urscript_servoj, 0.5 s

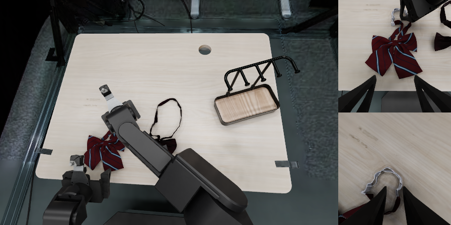R joints -44 -11 60 -52 -35 -16 55, 521 168 14, 41 32 -86, 60 -80 -2, 30. L joints -13 -13 -14 121 4 19 -66, 324 200 44, 64 1 -76, 2 -100 0, 73. Camera 268 -65 666, 38 9 -92, 8 -99 -7
servoj([-0.7736, -0.1908, 1.0512, -0.9100, -0.6093, -0.2759, 0.9563]) # right
rq_move(178) # right
servoj([-0.2191, -0.2231, -0.2502, 2.1154, 0.0626, 0.3358, -1.1592]) # left
rq_move(68) # left

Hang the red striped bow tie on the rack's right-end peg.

servoj([-0.7705, -0.1898, 1.0531, -0.9097, -0.6118, -0.2782, 0.9515]) # right
rq_move(255) # right
